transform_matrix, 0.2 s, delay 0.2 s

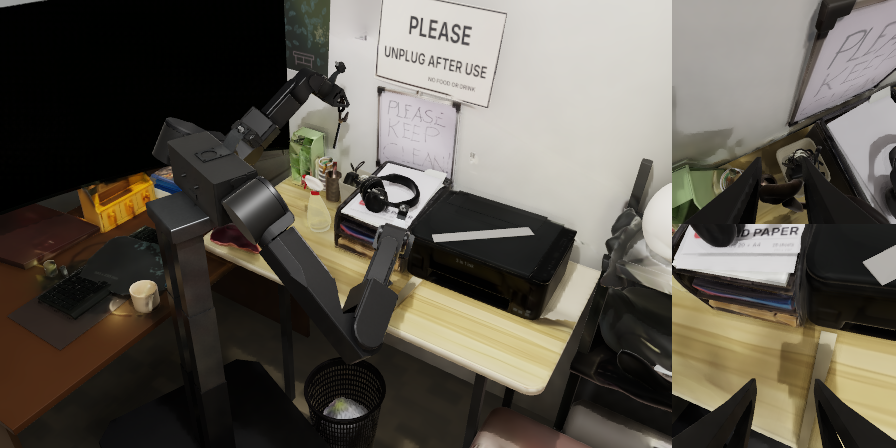R 428 -201 199, 49 51 -71, 59 -79 -16, 45. L 654 340 388, 75 -12 -65, -9 -99 7, 31. Camera -548 -1258 1255, 49 67 -56, 81 -59 0
right matrix: 0.644 0.589 0.489 0.428 0.339 -0.792 0.508 -0.201 0.686 -0.161 -0.709 0.199; gripper: 0.045
left matrix: 0.656 -0.092 0.749 0.654 -0.004 -0.993 -0.119 0.340 0.755 0.075 -0.652 0.388; gripper: 0.031

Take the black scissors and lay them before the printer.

right matrix: 0.450 0.743 0.495 0.415 0.293 -0.647 0.704 -0.180 0.844 -0.172 -0.508 0.273; gripper: 0.049
left matrix: 0.539 -0.484 0.690 0.558 -0.171 -0.864 -0.473 0.290 0.825 0.137 -0.548 0.418; gripper: 0.000
